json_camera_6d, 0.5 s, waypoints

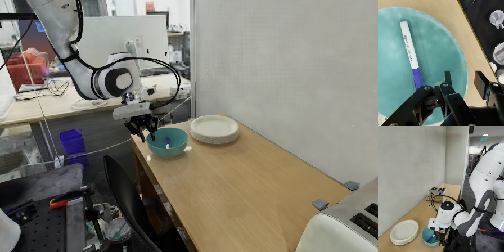R -167 51 908, 22 87 44, -97 17 15, 39. Camera 514, -1 -89 -46
{"arm": {"position": [-0.167, 0.051, 0.908], "rotation": [-0.059, 0.465, -0.883, -0.974, 0.166, 0.152], "gripper": 0.039}}

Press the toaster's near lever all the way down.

{"arm": {"position": [-0.142, 0.004, 0.844], "rotation": [-0.075, 0.453, -0.888, -0.962, 0.201, 0.184], "gripper": 0.038}}
